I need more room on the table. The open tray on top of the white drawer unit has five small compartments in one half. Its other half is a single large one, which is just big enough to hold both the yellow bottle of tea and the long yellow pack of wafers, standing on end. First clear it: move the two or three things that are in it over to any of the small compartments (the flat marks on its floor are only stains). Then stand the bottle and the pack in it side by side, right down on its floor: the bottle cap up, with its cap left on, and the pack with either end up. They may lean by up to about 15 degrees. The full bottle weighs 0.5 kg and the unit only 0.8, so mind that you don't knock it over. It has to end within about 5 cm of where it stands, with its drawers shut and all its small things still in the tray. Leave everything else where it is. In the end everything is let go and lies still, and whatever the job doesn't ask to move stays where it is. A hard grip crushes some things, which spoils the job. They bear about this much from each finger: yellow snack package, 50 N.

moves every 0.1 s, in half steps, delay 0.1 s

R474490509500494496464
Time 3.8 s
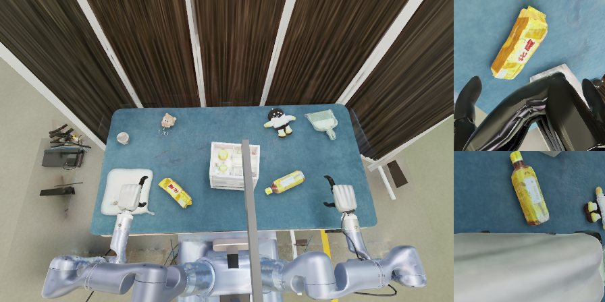C567 R612755313456581540496454589105e628681238 L416762312551579533508457590104e391687237

R447480517500486492463
R433474521500484492486
R435474521500484492500
R433472521498484492500
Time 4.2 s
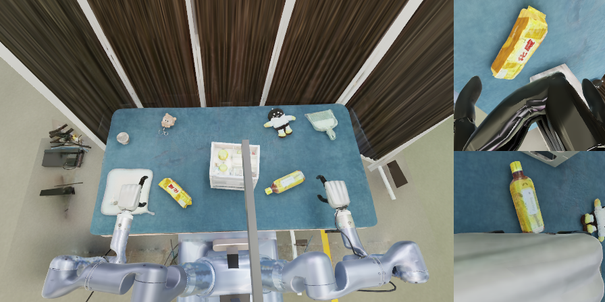C567 R600750316458583536485455588067e628677242 L416762312551579533508457590104e391687237

R435472521498484490500
R437474521500484492500
R437476521500484492500
R437476521498484492500
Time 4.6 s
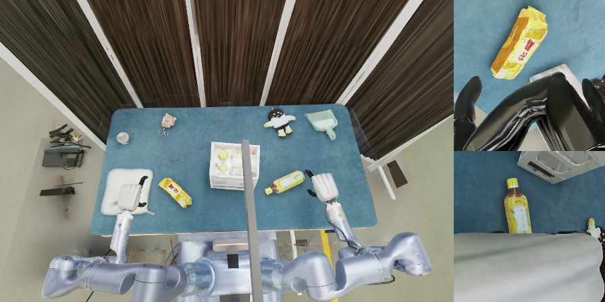C567 R587745320460586531472456586067e627672247 L416762312551579533508457590104e391687237

R435476523498486492500
R435478523500486492500
R435478521500486492500
R435482521498488492500
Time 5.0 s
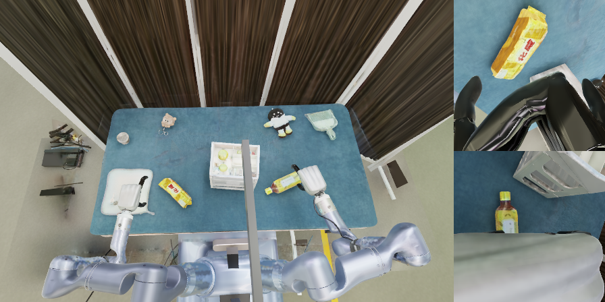C567 R574740325463589527461459582067e624668253 L416762312551579533508457590104e391687237

R433486523498490494500
R435488523498492496500
R433492523498492498500
R429496525496494498500
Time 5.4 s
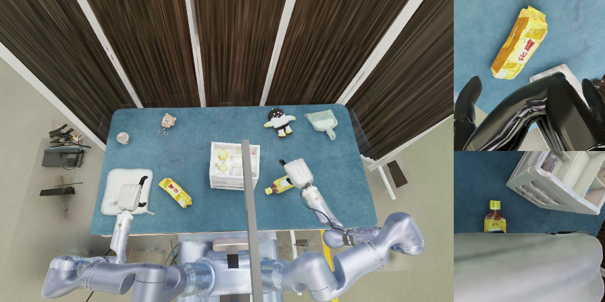C567 R561738330465591524454461580067e621667260 L416762312551579533508457590104e391687237

R431498523496494498500
R429500523
R429504525498498498500
R429504525
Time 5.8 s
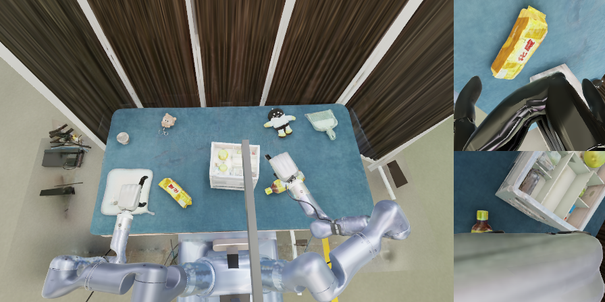C567 R548738335467592522451463579067e615670270 L416762312551579533508457590104e391687237

R429502525496498500500
R431504525
R431502525498498500500
R431504525496498500500
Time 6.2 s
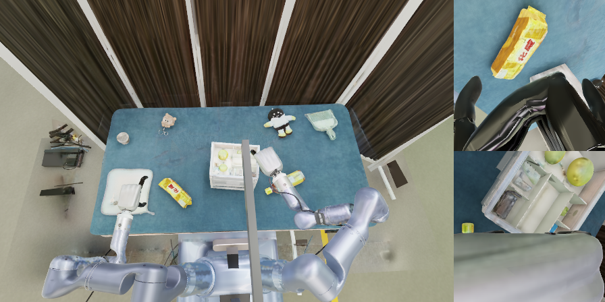C567 R534739340468593520449465579067e606673281 L416762312551579533508457590104e391687237

R431504527
R431504525498500498500
R431504525498500498500
R431502525498498498500
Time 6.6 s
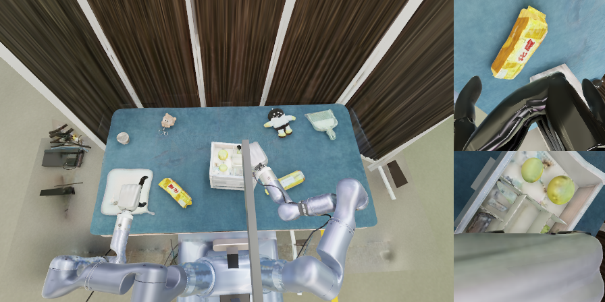C567 R522739345469593519449467579067e596675288 L416762312551579533508457590104e391687237

R437504523
R457504512
R466504508496498500500
R467504512
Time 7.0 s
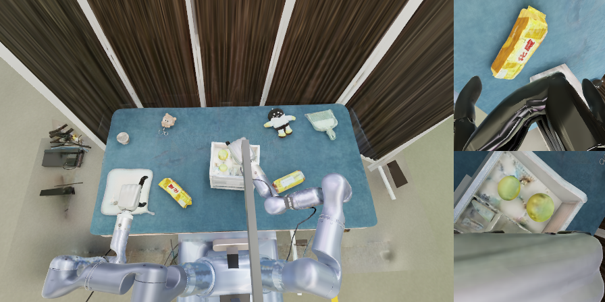C567 R511740349470594518448469579067e586676293 L416762312551579533508457590104e391687237

R465502510
R472504507
R478502505
R482502503498498498500
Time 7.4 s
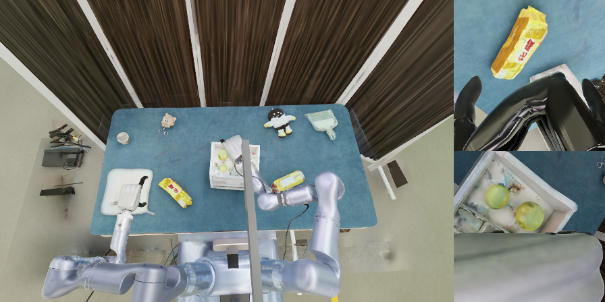C567 R506740351470594517448469579067e582676294 L416762312551579533508457590104e391687237

R484502503
R484502505
R484502505
R484502503
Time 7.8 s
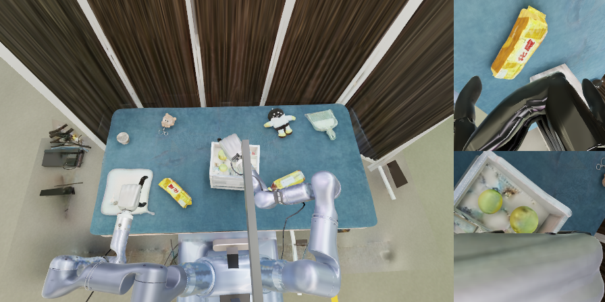C567 R503740353471594516447470579068e579676295 L416762312551579533508457590104e391687237

R490502500
R496502498
hold
hold
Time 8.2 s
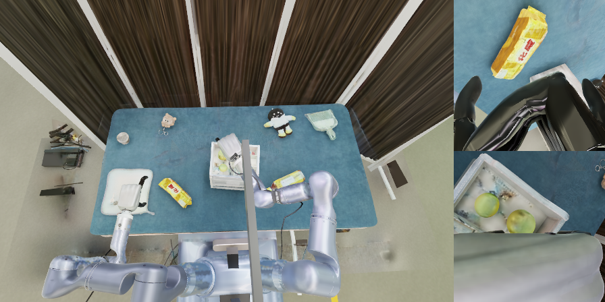C567 R502741353471594516447470579068e578678296 L416762312551579533508457590104e391687237

R498522498
R498538498
R500540498
R502530500
R502524500
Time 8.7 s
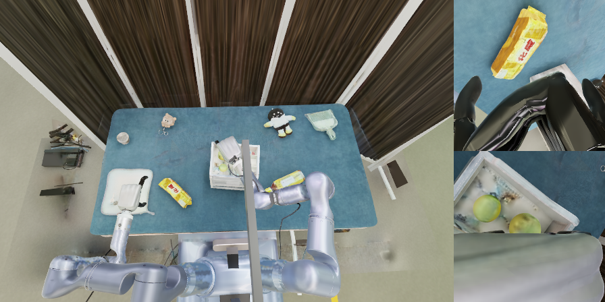C567 R501747352470594516447470579068e577681296 L416762312551579533508457590104e391687237

R502520500
R500516500
R500516500
R502516500
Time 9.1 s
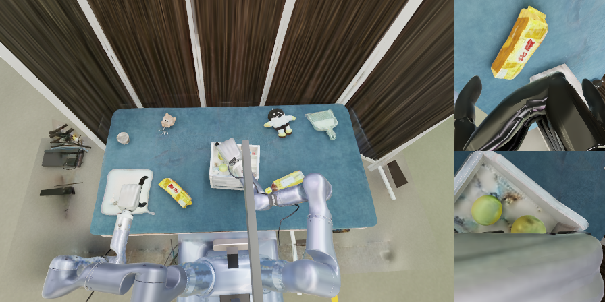C567 R501751352470594516447470579068e576685296 L416762312551579533508457590104e391687237

R502514500
R500508502500500500460
R498502504500500500460
R500500504500500500460
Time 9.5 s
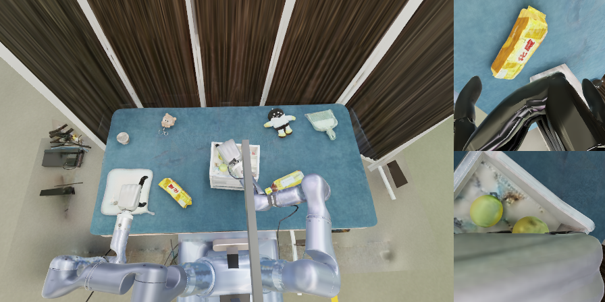C567 R501753352471594516447470579044e576686296 L416762312551579533508457590104e391687237

R498500500500500500463
R500500500500500500463
R500500500500500500463
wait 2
R500470500
R500442500
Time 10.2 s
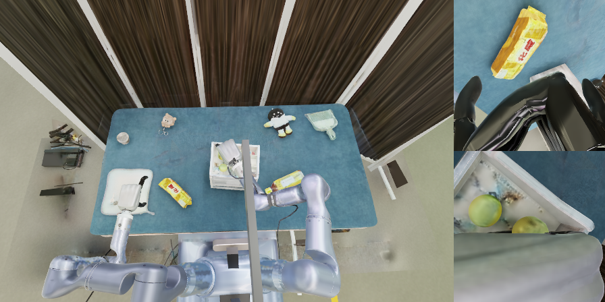C567 R501752352471594515447471579042e576685296 L416762312551579533508457590104e391687237

R500428502502498498490
R506434500
R514452497498496490490
R522466495499492484490
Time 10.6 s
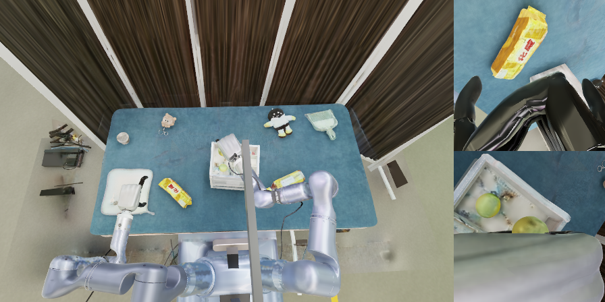C567 R502739352474595516444472578042e578673295 L416762312551579533508457590104e391687237

R533484490497488476490
R543498488497486470490
R547506486498486468490
R549508486498484468490
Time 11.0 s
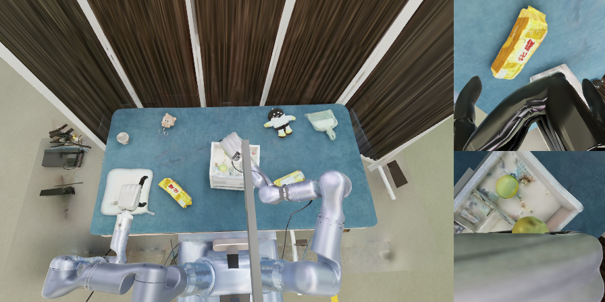C567 R510737350492599513433485573042e581661292 L416762312551579533508457590104e391687237

R547510484496484468490
R549510484496486468490
R547508484496484468490
R549508486498484466490
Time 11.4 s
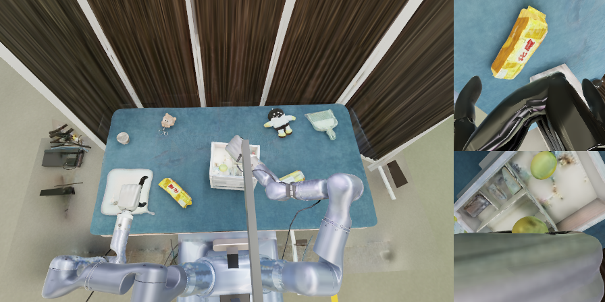C567 R520739347514598511424504565042e582651288 L416762312551579533508457590104e391687237

R545512486497486470490
R539516486497488474490
R529526489497492480490
R518532493499494488490
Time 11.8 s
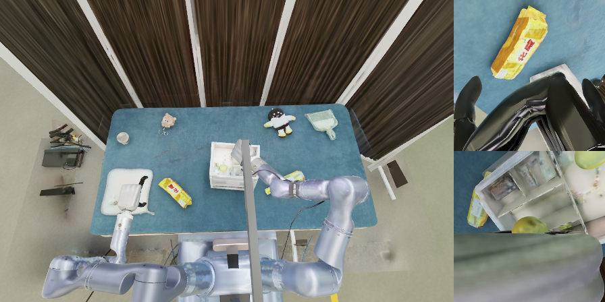C567 R528742345532594512421519558042e580646285 L416762312551579533508457590104e391687237

R510528494498496492490
R508522500
R502520502
R502520500
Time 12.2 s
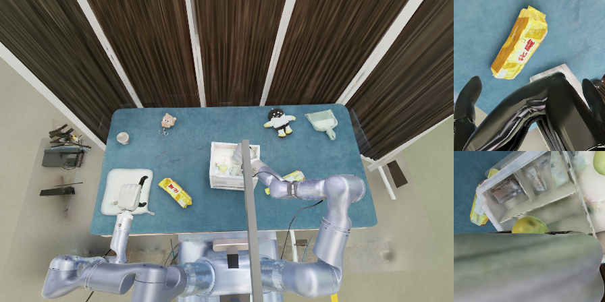C567 R529746345534593512420522556042e579648287 L416762312551579533508457590104e391687237

R502516500
R504514502
R502516502
R502516500
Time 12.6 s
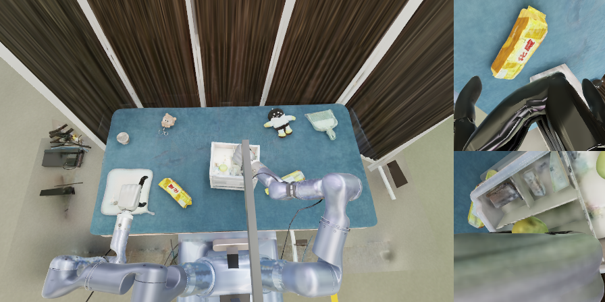C567 R529750345535593512420522556042e579651288 L416762312551579533508457590104e391687237

R502510500
R504504500500500500518
R502502502500500500518
R502500502500500500516
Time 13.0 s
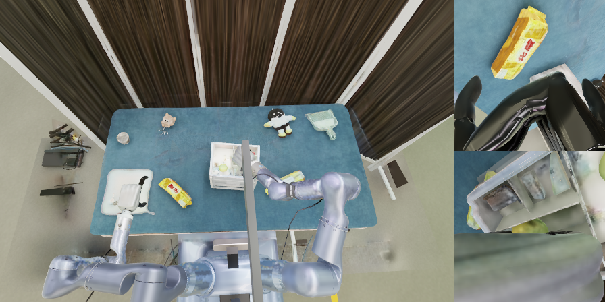C567 R529751345534593512420522556045e579652289 L416762312551579533508457590104e391687237

R500500500500500500505
hold
hold
hold
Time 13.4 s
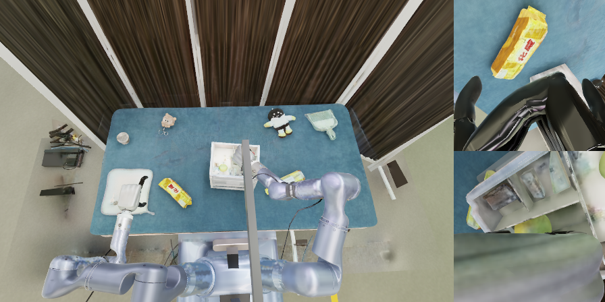C567 R529751345534593512420522556049e579652289 L416762312551579533508457590104e391687237

hold
hold
hold
hold
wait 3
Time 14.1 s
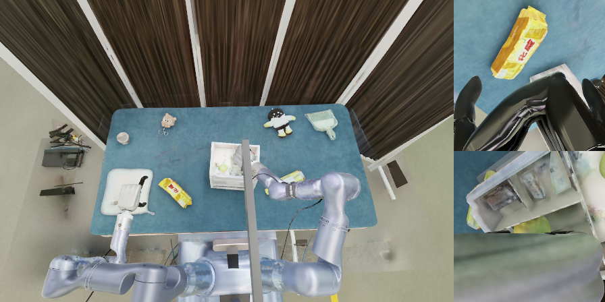C567 R529751345534593512420522556049e579652289 L416762312551579533508457590104e391687237

hold
R496480498498502504505
R490460498494504508505
R482456497489508515505
R476464493483510521500
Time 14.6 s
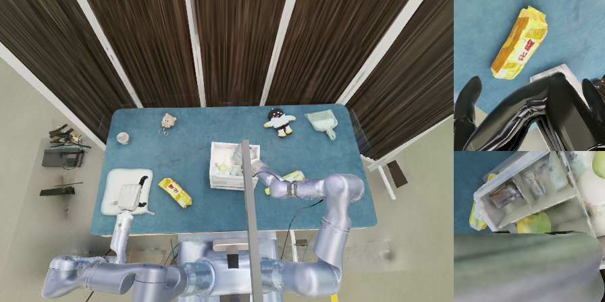C567 R527746344529595506421520558051e580648286 L416762312551579533508457590104e391687237

R472472493481512525500
R470474493479514527500
R470476491479514529500
R470476491479514529500
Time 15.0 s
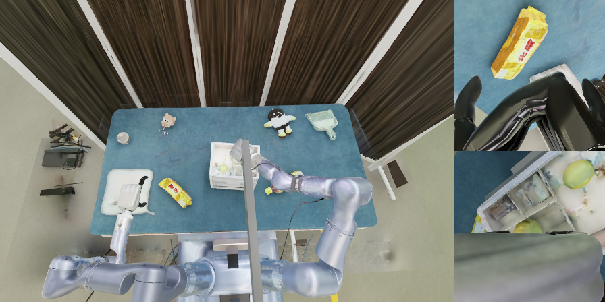C567 R521740342510599490423514563051e583645284 L416762312551579533508457590104e391687237

R472478491479514527500
R470476491479514529500
R470476491479514529500
R470476493479514529500
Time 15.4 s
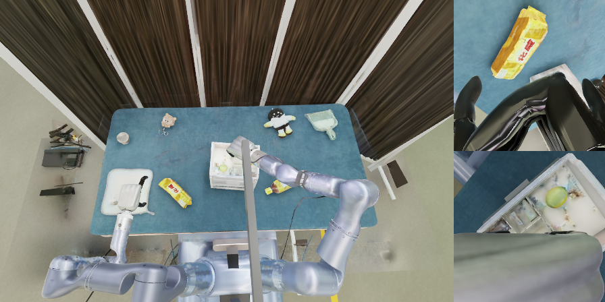C567 R516737340491597476427510568051e586645283 L416762312551579533508457590104e391687237

R470476493479514529500
R470478491479514529500
R480488493487508515500
R492496498496502504500
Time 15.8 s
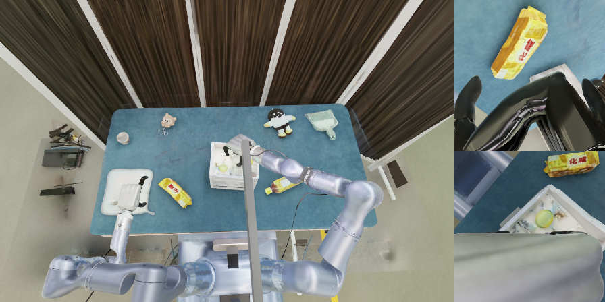C567 R510732338470588465433507574051e590647282 L416762312551579533508457590104e391687237

hold
hold
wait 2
R486522499
R472544497
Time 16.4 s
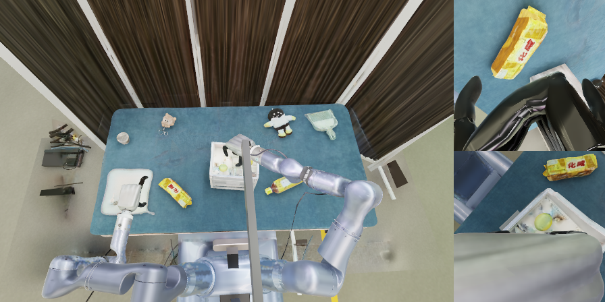C567 R509733338470588465433507574051e589649284 L416762312551579533508457590104e391687237

R464556494
R466552496
R480532499
R488528499
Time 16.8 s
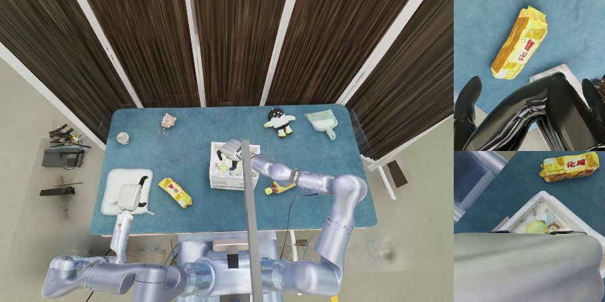C567 R503743337470588463433507574051e586657289 L416762312551579533508457590104e391687237

R490530504
R488534499
R492518502
R498514502
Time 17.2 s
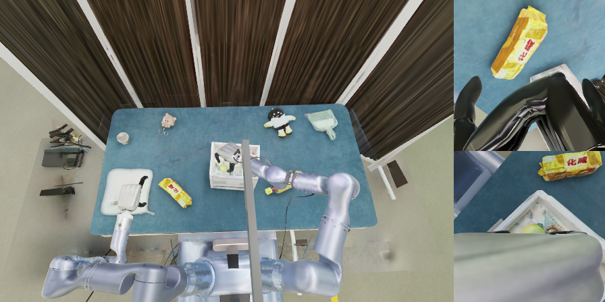C567 R501748337470588464433507574051e585662291 L416762312551579533508457590104e391687237

R500516502
R500518500
R498516502
R498514502
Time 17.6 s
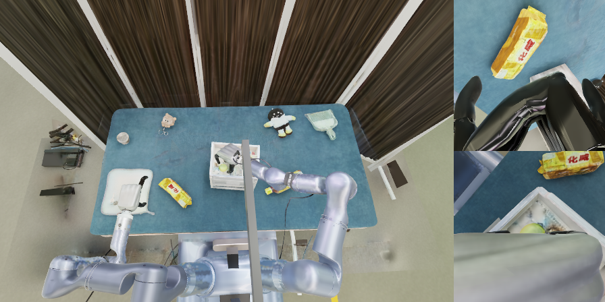C567 R501752337470588464433507574051e585665292 L416762312551579533508457590104e391687237

R500514502
R500512502
R498506502500500500460
R496500502500500502460
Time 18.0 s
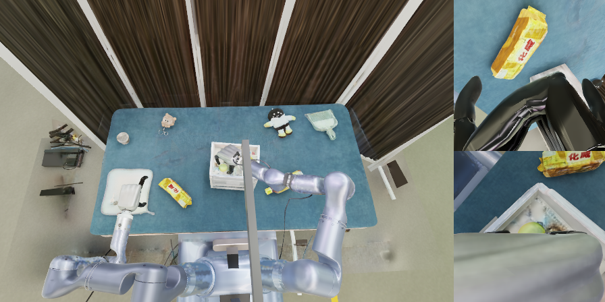C567 R501754337470588464433507574042e585667292 L416762312551579533508457590104e391687237

R498500502500500500470
R498500500500498500473
R498500500500500500473
R500500500500500500473
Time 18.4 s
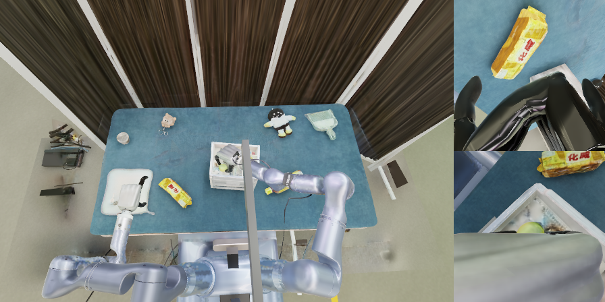C567 R501754338470588464433507574032e585668293 L416762312551579533508457590104e391687237

hold
hold
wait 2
R502476502502500500490
R506452502
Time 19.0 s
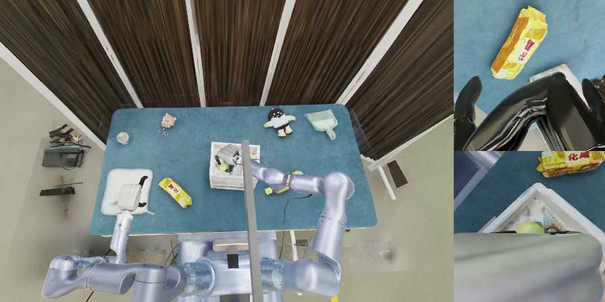C567 R501753337470588464433507574032e586666292 L416762312551579533508457590104e391687237

R519446511510500502490
R531456516514500505490
R549472524520500505490
R553480529524500505490
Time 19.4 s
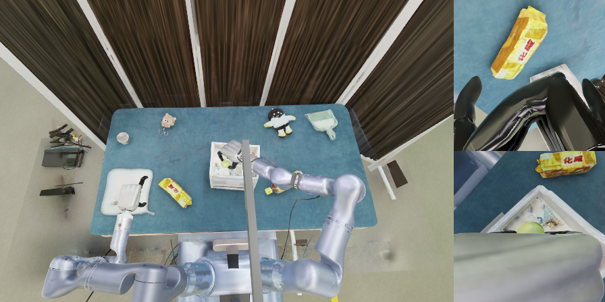C567 R506744340467590472432498573032e592664288 L416762312551579533508457590104e391687237

R541490520518502505490
R529498513514500505490
R527504513512500505490
R527508511510500502490
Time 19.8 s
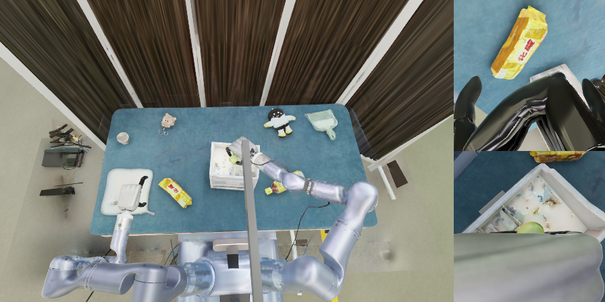C567 R514743344464592482433488573032e603672284 L416762312551579533508457590104e391687237

R518506509508500502490
R512508507
R508512504504500500490
R506512504
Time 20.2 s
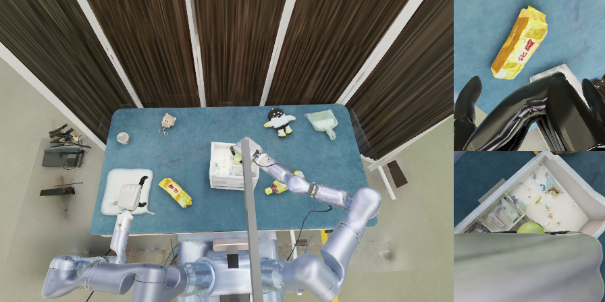C567 R517745345464592486433485572032e607678281 L416762312551579533508457590104e391687237

R506512504504500502490
R508512504
R506512500
R502504502502500500519
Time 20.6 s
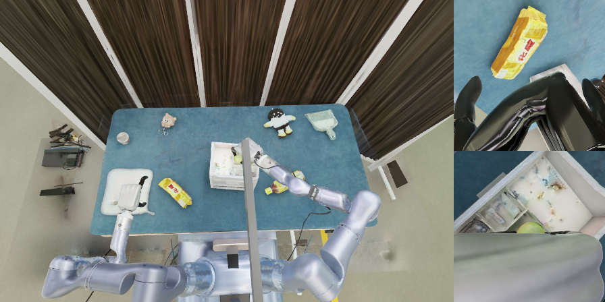C567 R518747345463592487433483572032e608682280 L416762312551579533508457590104e391687237

R500500502502500500519
R500500502500500500517
R500500502500500500506
hold
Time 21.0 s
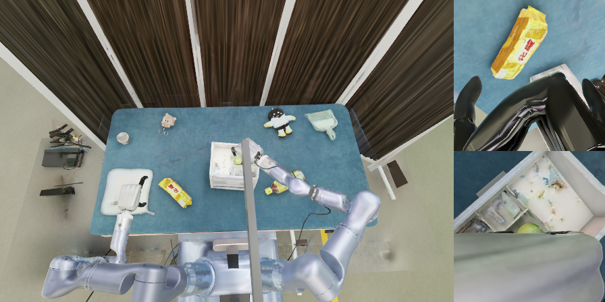C567 R518747346463592488433482572041e608683280 L416762312551579533508457590104e391687237

hold
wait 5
R516480497502502498500
R532460496502504494500
R556462495504508490540
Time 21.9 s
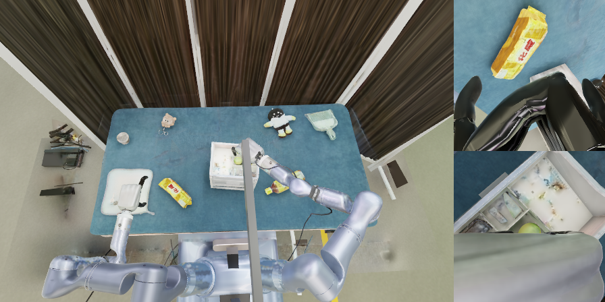C567 R519745345464592488433483572041e609680279 L416762312551579533508457590104e391687237

R566472493504510490540
R548488494502508494534
R552494495502508492518
R563496489502508490510
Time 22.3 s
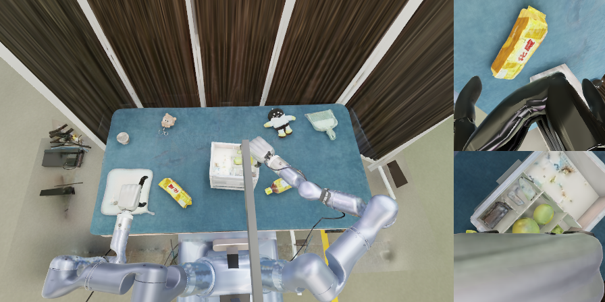C567 R530739343468595492436485575089e614670273 L416762312551579533508457590104e391687237

R576498492505512488500
R577502490507512486500
R577506488507510486500
R577508490505510488500
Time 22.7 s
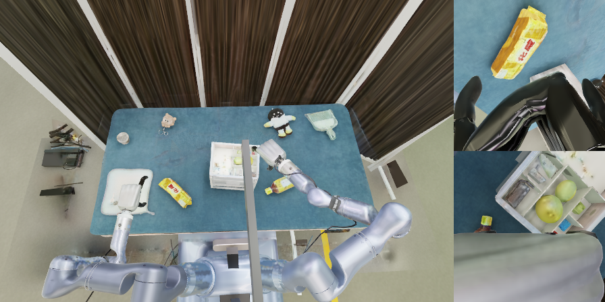C567 R543739341475597497439487578090e617666267 L416762312551579533508457590104e391687237

R573518490505512486500
R569526489505512486500
R557530487503510488500
R551540488503508488500
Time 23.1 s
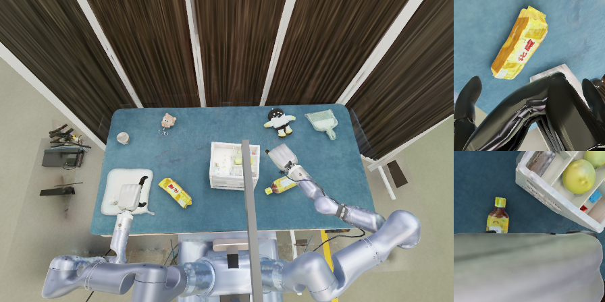C567 R559744339485599502445490583090e621667261 L416762312551579533508457590104e391687237

R545552488503508488500
R545554488502510490500
R539556490502510490500
R533562490502508490500
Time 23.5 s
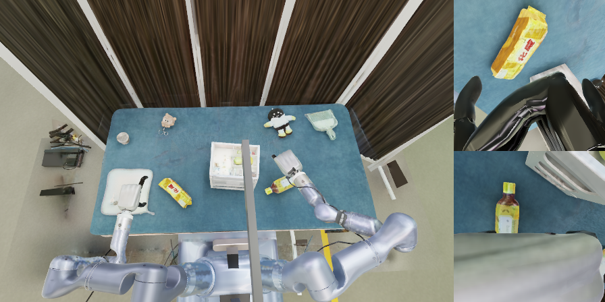C567 R567754337493600505449492586090e622673260 L416762312551579533508457590104e391687237

R529568489500508490500
R520544493500506494500
R520544493500504494500
R526556493502506490500
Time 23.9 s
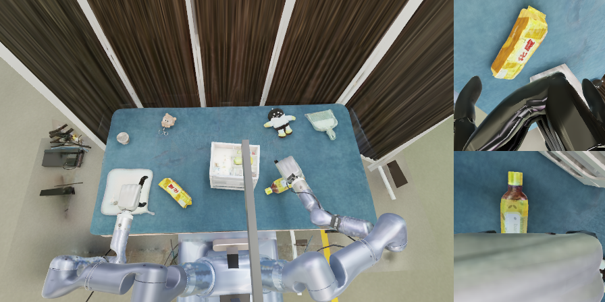C567 R571764336498600506452494587090e622682260 L416762312551579533508457590104e391687237

R529568487500508490500
R518546491500506494500
R516536493500504494500
R516534495500504494500
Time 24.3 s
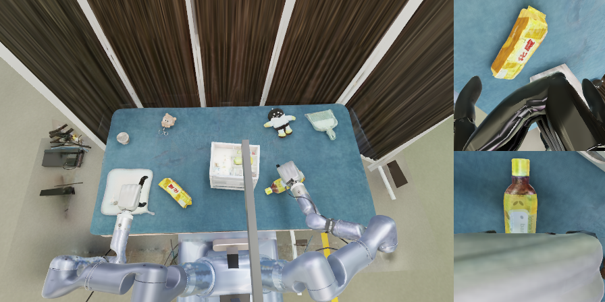C567 R575775334505600507455496589090e621691260 L416762312551579533508457590104e391687237

R516534493500504494500
R514526497502504494500
R510522496
R508518496
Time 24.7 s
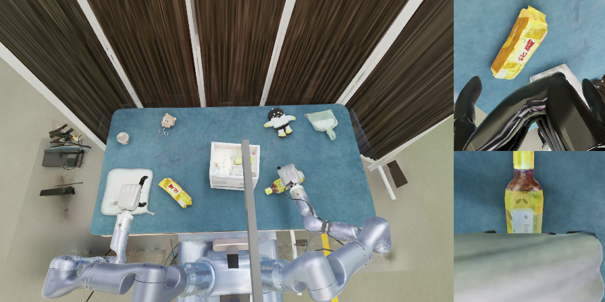C567 R578781334508599507457497590090e620696259 L416762312551579533508457590104e391687237

R508516496500502498500
R508516494
R508514494500502496500
R508514496
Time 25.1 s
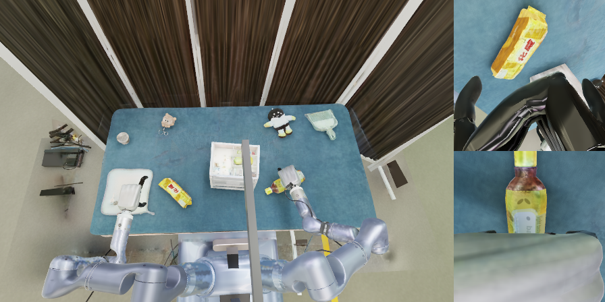C567 R579784333510599508458497591090e620698259 L416762312551579533508457590104e391687237

R504510498
R504504498
hold
hold
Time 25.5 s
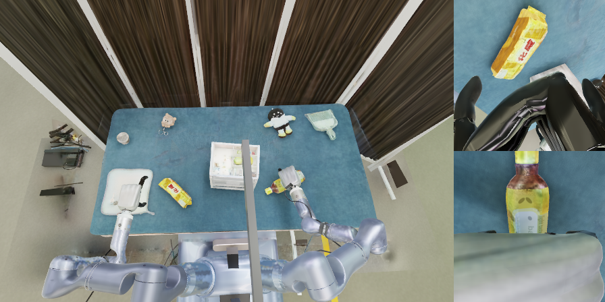C567 R580785333510599508458497591090e620700259 L416762312551579533508457590104e391687237

hold
R502520498
R500534498
R498538496
R498522498
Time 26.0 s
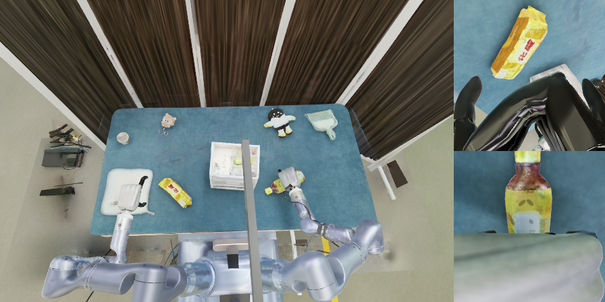C567 R580790333510599508458497591090e618703258 L416762312551579533508457590104e391687237

R500518498
R500518498
R498518496
R498516498
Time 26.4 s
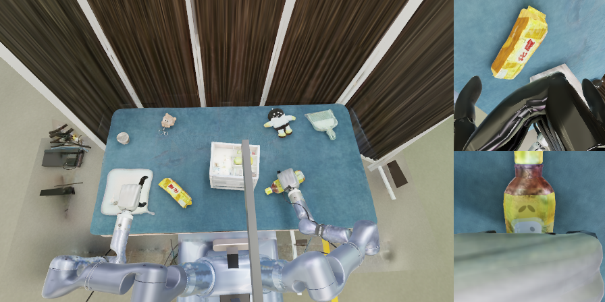C567 R580793333510599508458497591090e617705258 L416762312551579533508457590104e391687237

R500516498
R500516498
R500516498
R498510498
